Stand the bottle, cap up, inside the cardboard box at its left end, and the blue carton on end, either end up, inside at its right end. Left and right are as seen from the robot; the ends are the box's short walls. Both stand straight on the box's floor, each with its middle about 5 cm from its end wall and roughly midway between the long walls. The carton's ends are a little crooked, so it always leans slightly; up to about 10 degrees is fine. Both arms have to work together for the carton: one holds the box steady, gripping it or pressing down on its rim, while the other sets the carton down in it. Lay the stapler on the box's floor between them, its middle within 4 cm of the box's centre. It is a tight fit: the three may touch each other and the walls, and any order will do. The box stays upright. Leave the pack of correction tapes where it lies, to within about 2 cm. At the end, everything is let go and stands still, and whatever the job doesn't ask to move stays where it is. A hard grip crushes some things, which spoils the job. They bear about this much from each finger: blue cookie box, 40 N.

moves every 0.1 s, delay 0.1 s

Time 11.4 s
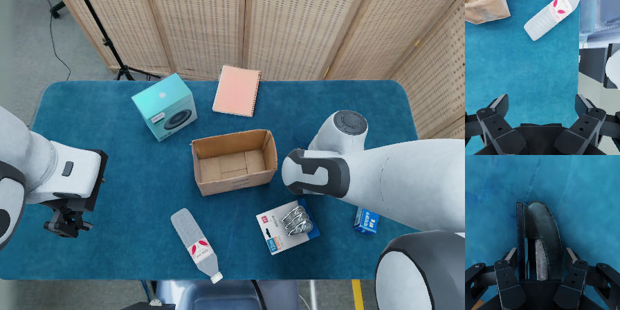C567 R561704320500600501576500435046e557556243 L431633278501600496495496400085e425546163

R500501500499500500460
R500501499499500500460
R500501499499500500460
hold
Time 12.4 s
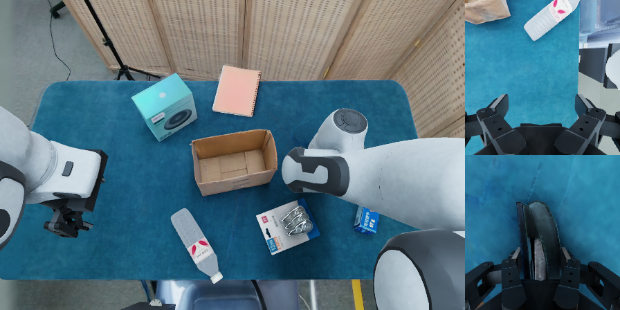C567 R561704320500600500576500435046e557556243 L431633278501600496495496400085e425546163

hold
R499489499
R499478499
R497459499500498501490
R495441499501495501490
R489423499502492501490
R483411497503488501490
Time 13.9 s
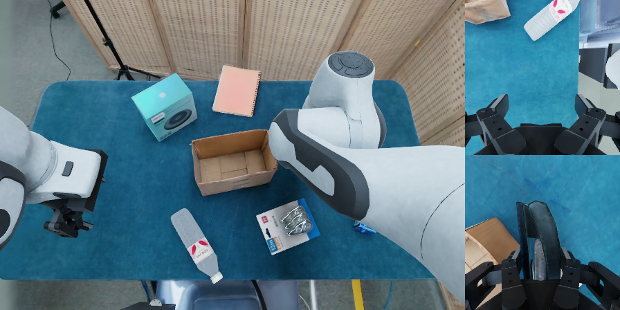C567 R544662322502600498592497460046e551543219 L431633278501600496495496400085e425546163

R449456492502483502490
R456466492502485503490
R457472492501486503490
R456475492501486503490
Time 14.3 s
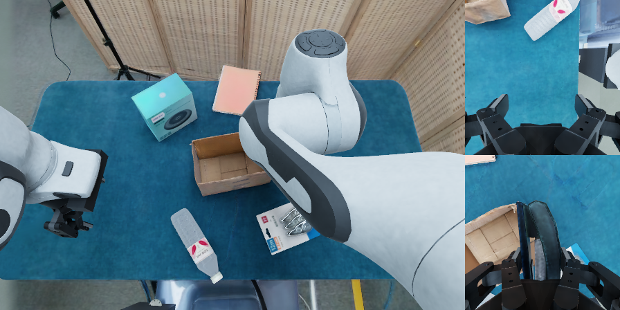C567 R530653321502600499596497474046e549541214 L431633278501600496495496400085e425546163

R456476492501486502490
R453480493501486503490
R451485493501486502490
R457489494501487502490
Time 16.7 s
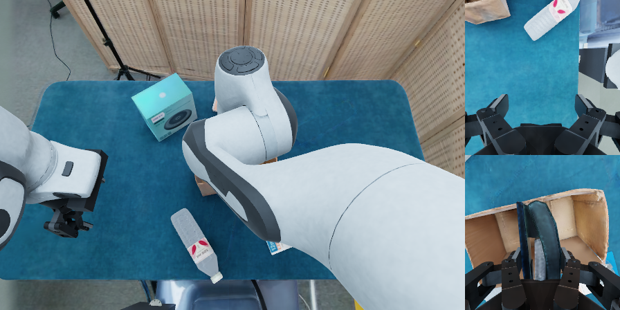C567 R503661320500600500600500497046e544544222 L431633278501600496495496400085e425546163

R505494496
R505495497
R504496498
R502498499
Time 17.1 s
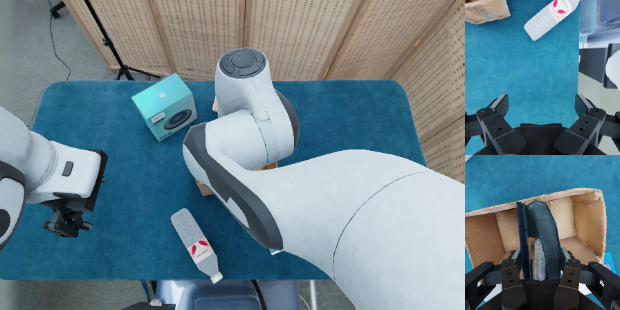C567 R504660319501600501600499498046e544543220 L431633278501600496495496400085e425546163

hold
R498502500
R498502501
R498502501
R499501502
R499501502
R499501502
R499501502
R499501502
R497507501
R496513500
R495523500
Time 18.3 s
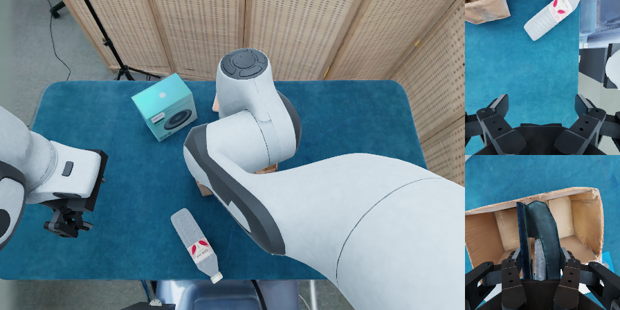C567 R505660318501600501600499498046e544543220 L431633278501600496495496400085e425546163

R494533499499499501490
R494543500
R495550501
R496540502
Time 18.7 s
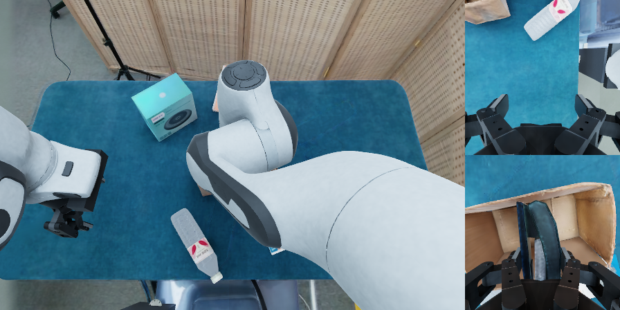C567 R504669318499600500600501500046e544545224 L431633278501600496495496400085e425546163

R497541502
R498542503
R499541503
R500545503
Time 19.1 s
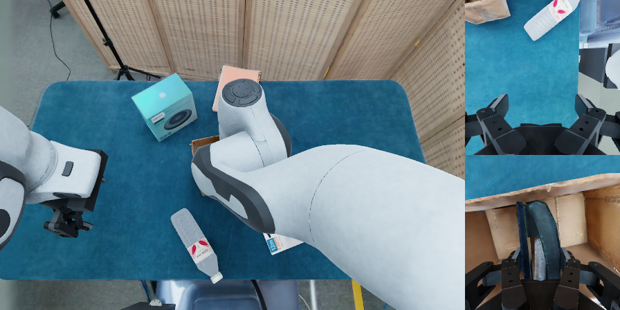C567 R503681318499600500600501501046e543549231 L431633278501600496495496400085e425546163

R500545503
R500543503
R499533503
R499528503
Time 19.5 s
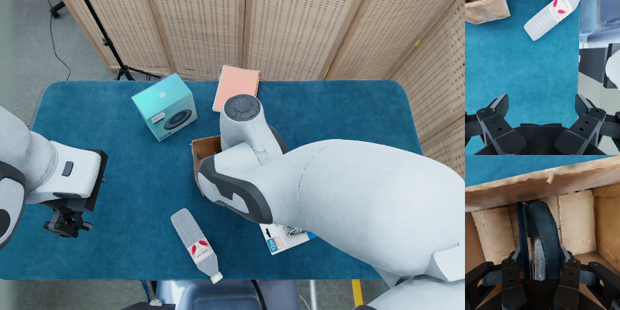C567 R503692318499600499600501501046e543553238 L431633278501600496495496400085e425546163

R498522505501502498490
R498519506501502498490
R498517506501502498490
R498516506
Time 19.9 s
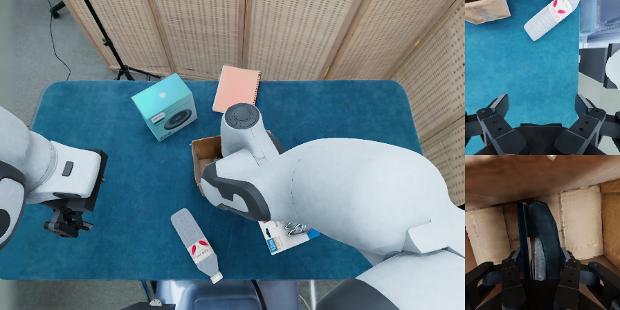C567 R503697317499600499600501500046e542556241 L431633278501600496495496400085e425546163

R499514507
R499514507
R499515507
R498515507
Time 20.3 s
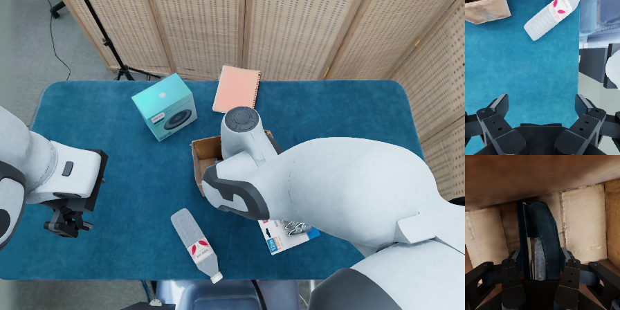C567 R503700317499600499600501500046e542557243 L431633278501600496495496400085e425546163

R498513507
R498511507
R498508507
R498506507
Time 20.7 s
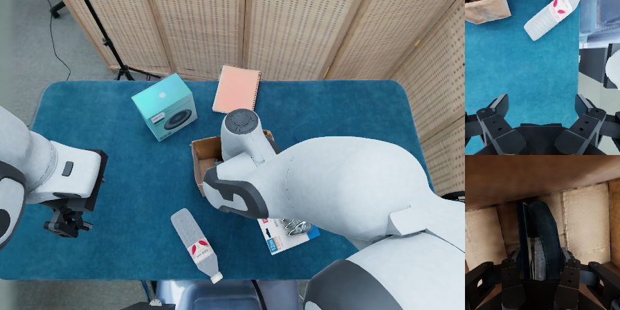C567 R503702317499600499600501500046e541558244 L431633278501600496495496400085e425546163

R499505507
R499505506
R499505505
R498504504
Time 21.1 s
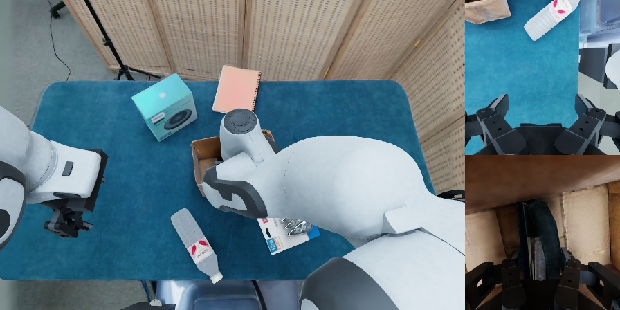C567 R503702318500600500600500499046e541558244 L431633278501600496495496400085e425546163

R499504503
R499504502
R499504502
R499504502
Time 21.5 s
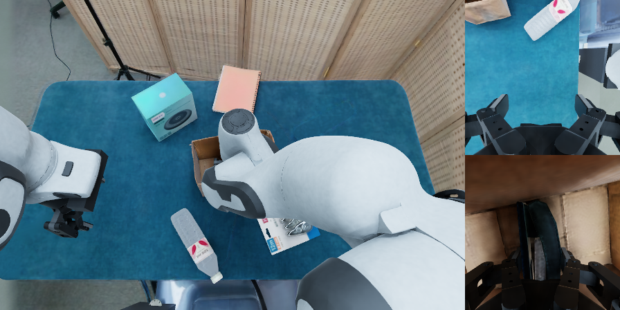C567 R503702318500600500600500499046e540559245 L431633278501600496495496400085e425546163

R499504502
R499504502
R499504502
R499504502
R499504502
R499504502
R499504502500500500522
R499504502500500500522
R499504502500500500522
R500504501500500500515
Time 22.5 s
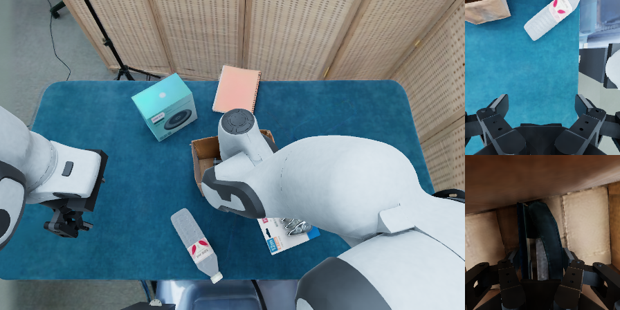C567 R503703319500600501600500499067e540559245 L431633278501600496495496400085e425546163

R501502499
R501499497
R501496497
R501495497
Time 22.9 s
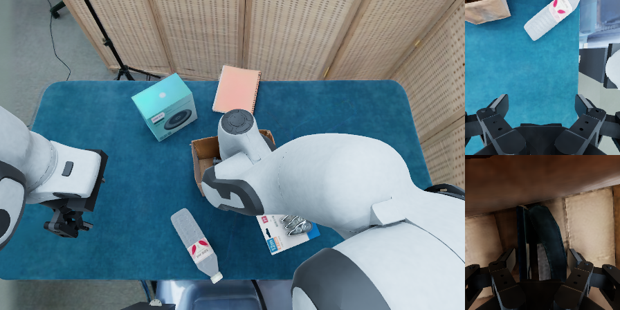C567 R502705319500600500600500499068e540560246 L431633278501600496495496400085e425546163

R501495498
R502495498
R502495498
R502495498
R502481497
R502468497
R502456495
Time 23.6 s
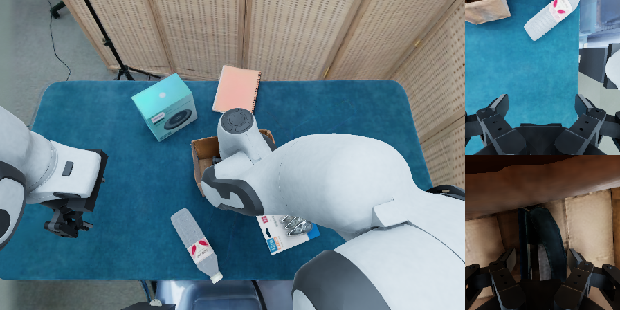C567 R502702321500600502600500499068e540558244 L431633278501600496495496400085e425546163

R502448492
R501446489
R501447487497500502500
R501449487497500502500
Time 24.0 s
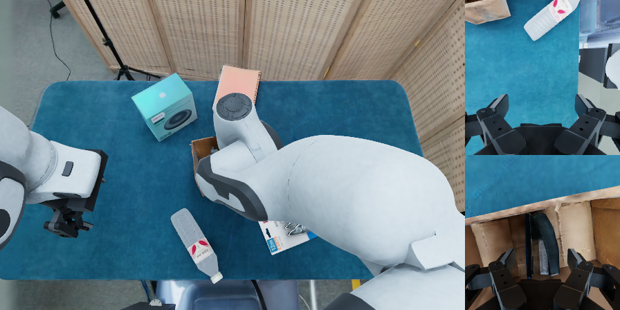C567 R502686322502600503600498498068e541552237 L431633278501600496495496400085e425546163

R502451487496499502500
R501465487496499503500
R503465487496499503500 L504502503500503500500
R504464487496499503500 L508504506500507500500
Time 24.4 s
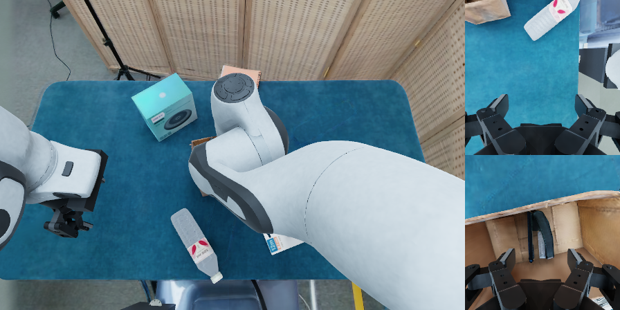C567 R503673321503600504600497498068e543547228 L431633278501600496495496400085e425546163

R505464487496499503500 L510506509501509500500
R515467483497500503500 L516510515501514499500
R525471480498501503500 L521514520501519499500
R522482480498501503500 L518514518500516499500
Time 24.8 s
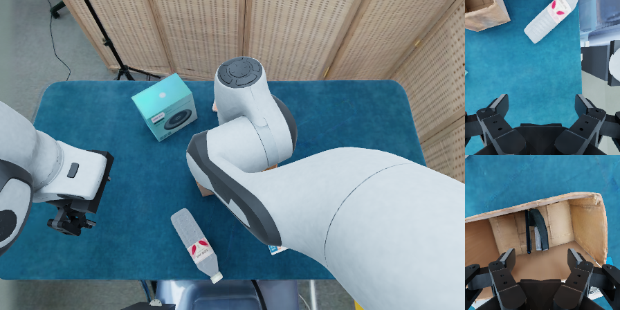C567 R507662320503600504600497496068e544544221 L434634280501600498484498401085e424545164

R529495476497501503500 L518515518499515499490
R533504473497502503500 L518513519499515499490
R539510471498503503500 L519512521500517499491
R530508477498502503500 L515509518500513499500
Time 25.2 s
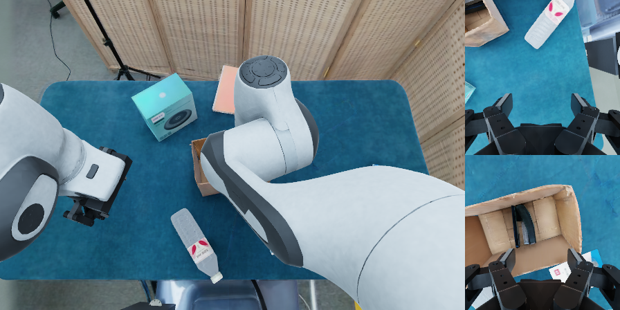C567 R517661316504600503600497492068e546541215 L439637284501600498469499405075e423543169

R531508478500502503500 L516509518499513499478
R532507478500502503500 L516509519499514499478
R537508476501502504500 L518510521500516499479
R530507479500502504500 L515509518500512499495
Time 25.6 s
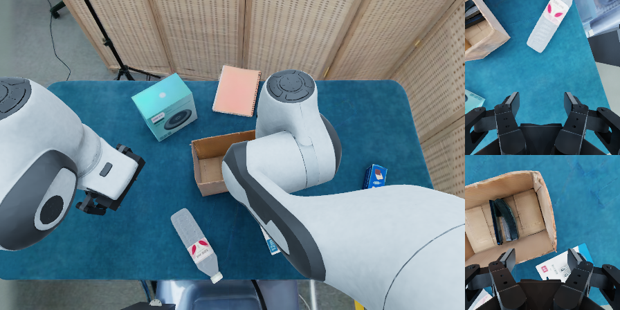C567 R527663311504600503599496489068e548540210 L443639287501600499456499410053e423541174

R532507479501502504500 L516510519500513499486
R533507478501502503500 L517511519500514499486
R537508477501503503500 L519512521500516499487
R530507480501502503500 L516510518499513499500
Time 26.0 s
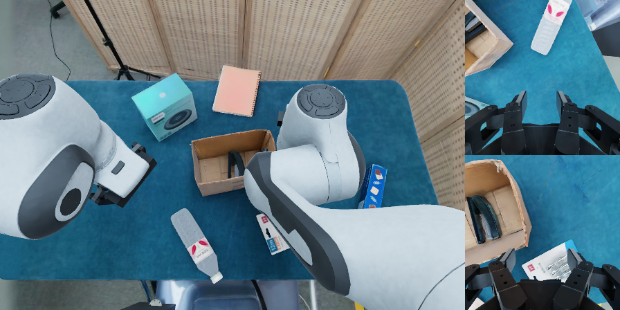C567 R538666307504600503599497485068e549539207 L447642291501600500445500417039e423540180

R531507480501502503500 L516511519499513499500
R533507479501502503500 L517511520499514498500
R538508477501503503500 L519512522500516498500
R530507481501502503500 L516510518500512498500
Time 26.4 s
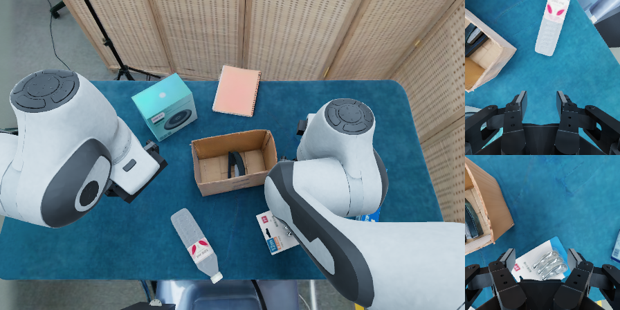C567 R549668303504600504598497481068e551539204 L451644295501600500434501425039e424539185

R531507480501502503500 L517511519499513498500
R533507480501502503500 L518511519499514498500
R538508478502503503500 L520512521500516498500
R530506481502502503500 L517510518500512498500
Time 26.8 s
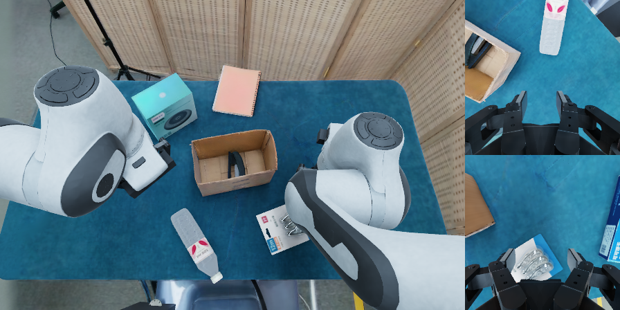C567 R558670299504600504597497478068e552538202 L455646298501600500426501433039e425538190

R532507480502502502500 L517511519499512498500
R533507480502503502500 L518512519499513498500
R537508478502503502500 L520512521500515497500
R530506482 L518511518500512497500
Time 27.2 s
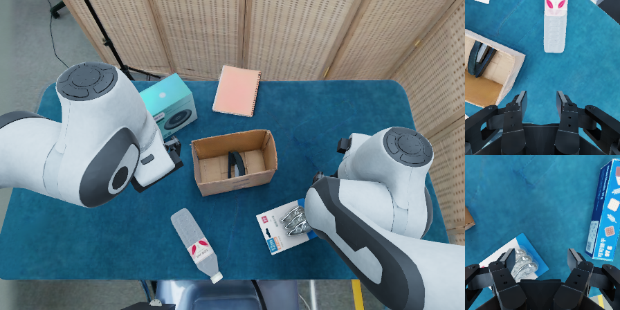C567 R570673294503600505596498473068e554538200 L459648302501600501416502445039e426538196

R533506481501502501500 L518512519500513498500
R534507481501502501500 L519512519499514498500
R540508479502502501500 L521513521500515498500
R532507482 L518511518499512498500
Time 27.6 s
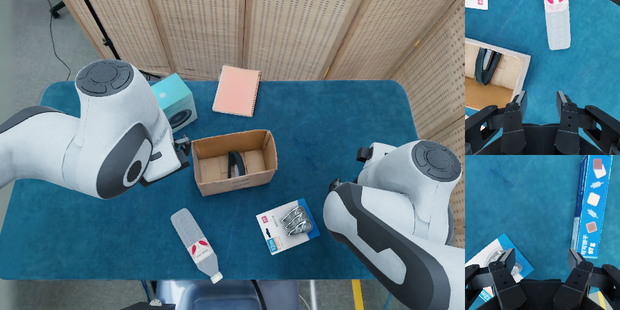C567 R581675290503600506595499469068e555538200 L464651306502600501410502457039e428538201

R533509481501502501500 L518512519500512498500
R534512480501502501500 L519512520500514497500
R537514480501502500500 L520513521500515497500
R535521480501502500500 L520513520500514498500
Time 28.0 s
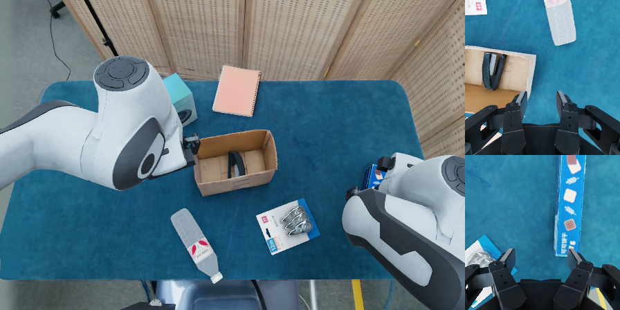C567 R591676285503600508594500465068e557538199 L468653309503600502405503470039e430538207

R529527482 L518512518499512498500
R521530485 L516511516499510498500
R516530488499500501500 L513509514500508498500
R510528491 L510507512500505498500
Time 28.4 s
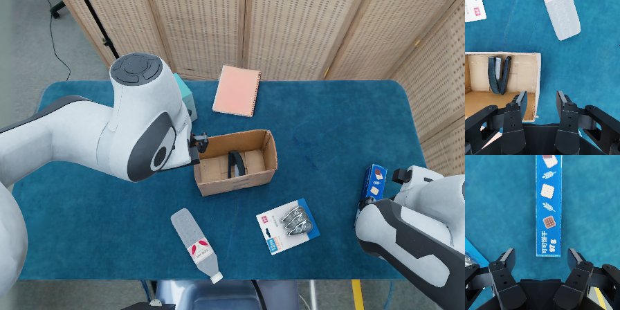C567 R598681281504600509593499463068e559539201 L471655312503600501402503480039e432539211

R507526493 L508505509500503498500
R505523495 L506504507
R504521495 L506503506
R504520495 L506503506
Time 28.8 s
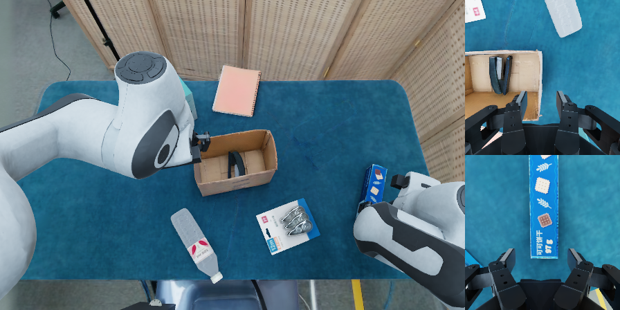C567 R599685280504600509593499463068e561539205 L472656313503600501402504482039e433539213

R503519495 L504503505
R503519495 L503503504
R502517495 L501503503
R502514496
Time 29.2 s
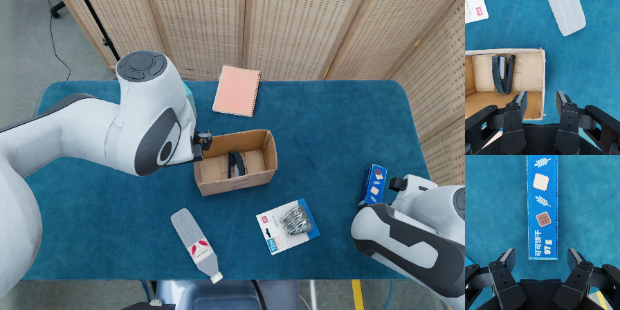C567 R599688279504600509593500463068e562540208 L473657315505600501402505483039e434540214

R502512497
R502510497
R502510498 L500498499
R502510498 L500498499
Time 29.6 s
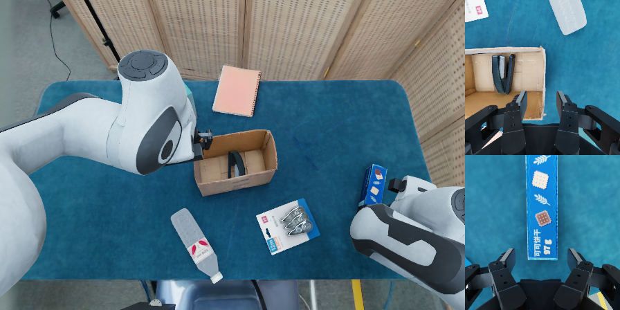C567 R599689278504600509593500463068e562540210 L473657315505600501402505483039e434540215

R502509498 L500498498
R501507499 L499498498
R501504500 L499499498
L499499498
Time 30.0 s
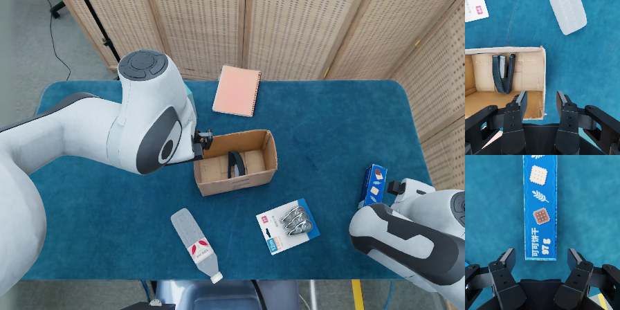C567 R599692277503600508593500464068e563541212 L473657315505600501402505483039e434540215

R501498503 L499499498
R501497503 L499499498
R501497502 L499499498
R501498501 L499499498
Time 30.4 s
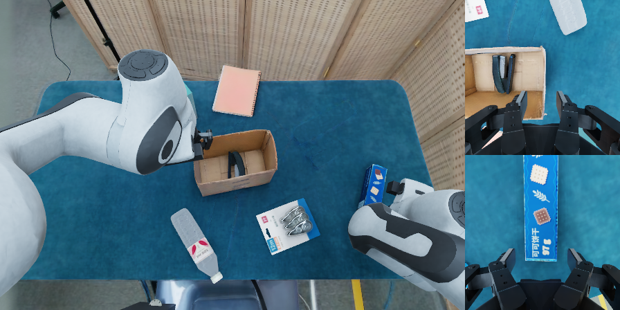C567 R600692278503600508593500464068e563541212 L473657315505600501402505483039e434540215

L499499498
L499499498
L499499498
L499499498
R500506503 L500512497
R501512506 L500522496
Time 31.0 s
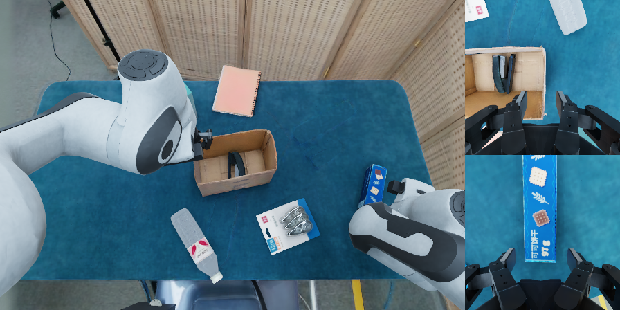C567 R600691278503600508593500463068e563541213 L473657315505600501402505483039e434540215

R502514506 L500525497
R503518507 L501529498
R504520506 L503530501
R504519505 L504529503
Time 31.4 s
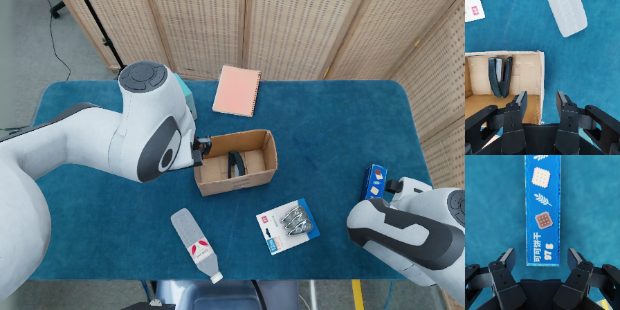C567 R599694279502600508593501464068e564542216 L473662313505600501402505482039e434540216

R504517505 L504527504
R504515504 L504524504
R504512504500499499500 L504521504
R504511503 L504519504
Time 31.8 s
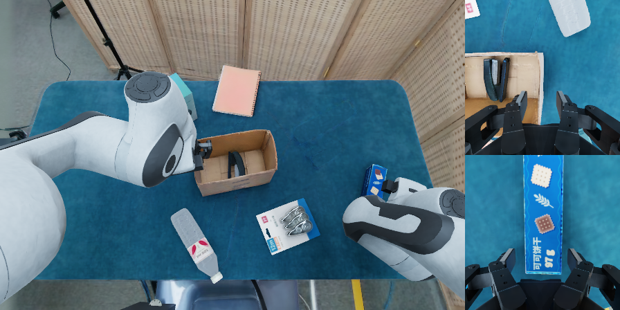C567 R599698280502600508593501464068e565544220 L473667313505600501402505482039e435541218

R504510503 L504519504
R504510503 L504519503
R503510502 L504518503
R503508502 L504515503
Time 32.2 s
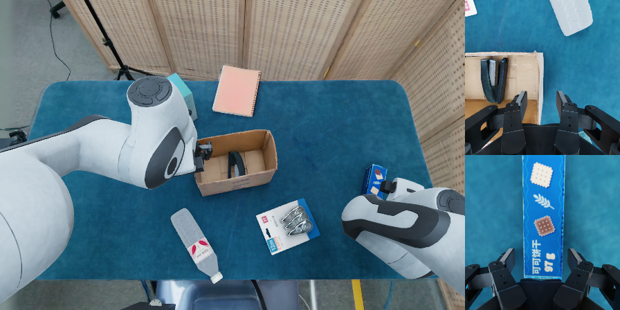C567 R600700280502600508593501464068e566545223 L473669313505600501402505482039e436541220

R503506502 L505513503
R503505502 L505510504
R503504502 L505510504
R503503502 L505509504
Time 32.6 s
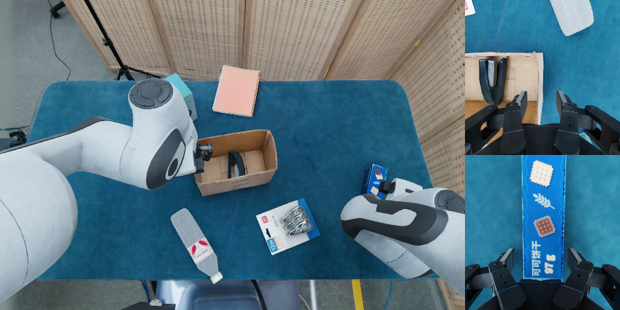C567 R600701280502600508593501464068e566546224 L472670313505600501402505482039e436542221

R503503502 L504509504
R502503501500500499460 L504509503500501500461
R501502501500500500460 L504507503499501500461
R500501500500500500460 L503504503499500500463
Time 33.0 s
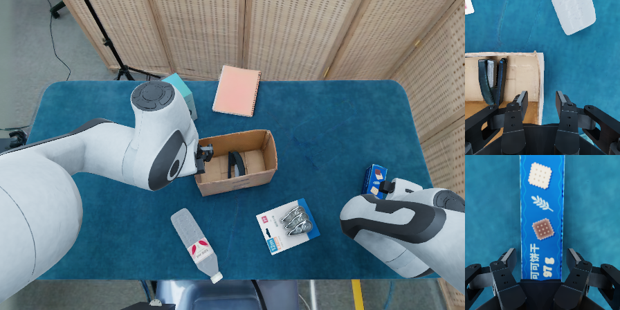C567 R600701281503600508593500464050e567546225 L473673313505600501402505483022e437542222

R500500500500500500460 L502500503500500500479
R500500500500500500461 L501497504500500500494
R500500500500500500461 L499497503
R500500500500500500461 L499497503
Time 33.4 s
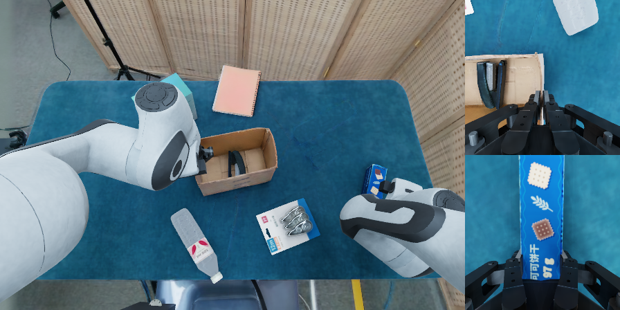C567 R601701281503600508593500464039e567546225 L474674313505600501402505483004e438543223

L499497502
L499497501
L499497500
L499498499
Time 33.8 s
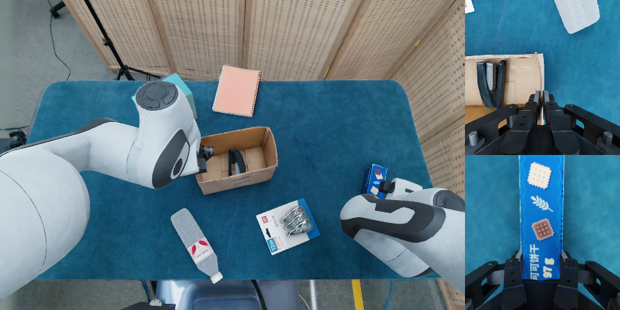C567 R601701281503600508593500464039e567546225 L474673314505600501402505483004e438543224

L499498499
L499498498
L499498498
L500498499
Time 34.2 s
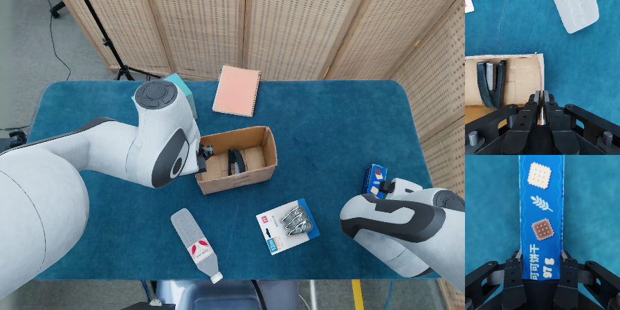C567 R601701281503600508593500464039e567546225 L474673314505600501402505483004e438543224

L500498499
L500498499
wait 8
R499487499 L499500499
R499475500499501501490 L499501499
R498460500497502503490 L499502499
R496446500496504505490 L499502499
R494437501496505506490 L500502499
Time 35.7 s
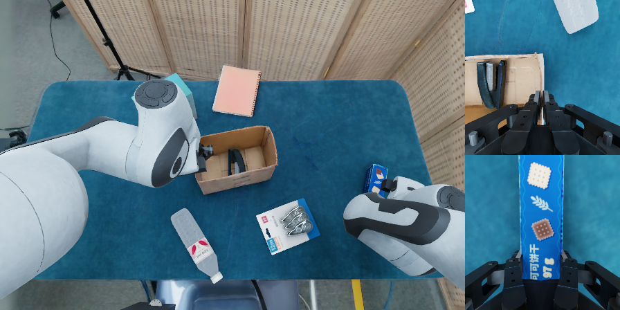C567 R601698281501600504593501464039e566545221 L474673314505600501402505483004e438543223

R491432500495506507490 L500502499
R489432499494507508490 L500502499
R488434498493507508490 L499502499
R491449496494506506490 L499502499
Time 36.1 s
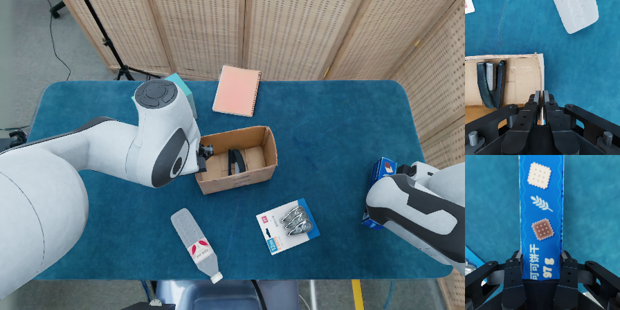C567 R599681283491600499590507458039e562540209 L474673314505600501402505483004e438543223

R491451497493506506490 L499502499
R489452496491507507490 L499502499
R487448498489508509490
R489455499492507507490
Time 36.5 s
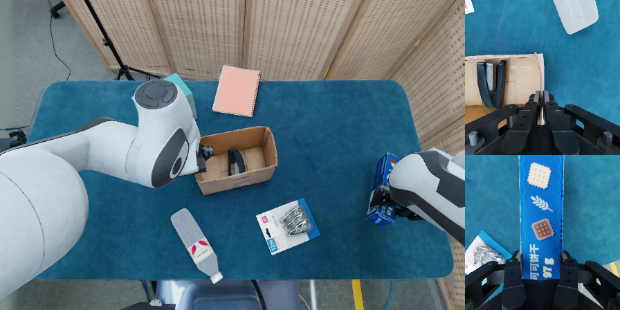C567 R597669284483598491587511453039e560539204 L474673314505600500402505483004e438543223

R486453501492508508490
R481452502491509510490
R477449503490510511490
R474446506490511512490
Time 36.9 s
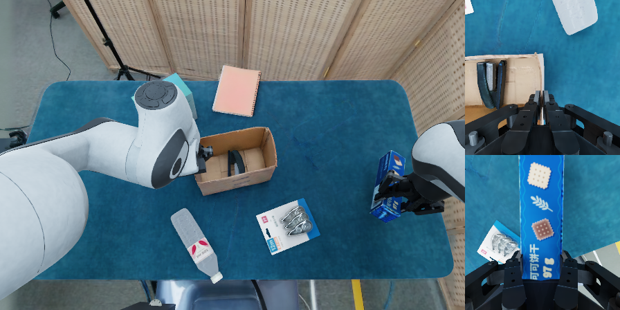C567 R593658285473595483583514446039e560539203 L473673314505600500402505483004e438543223

R473447509489511513490
R474452508489511512490
R473456511488511512490
R471460513486511513490
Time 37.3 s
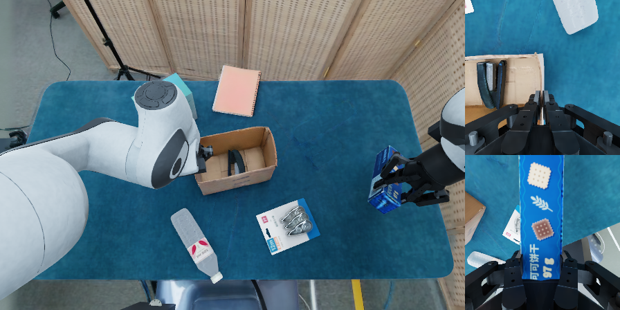C567 R585644288460589478575519437039e560539205 L474673314505600501402505483004e438543223

R473465513486510512490
R471467515486510512490
R469468516486510513490
R469469515486510512490
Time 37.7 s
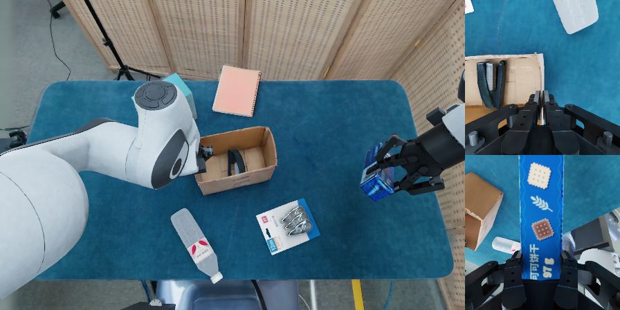C567 R576636293446580473566521428039e562541210 L474673314505600501402505483004e438543223

R467470515486509512490
R465470516486509512490
R465471516486509511490
R462473517486509511490
